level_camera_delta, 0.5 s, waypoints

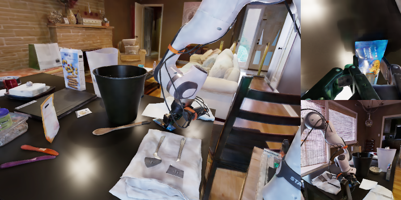R 115 461 718, -27 94 22, -76 -7 -65, 39. Camera 479, 2 41 91, 100 -4 0

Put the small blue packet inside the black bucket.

R503398499501499500461
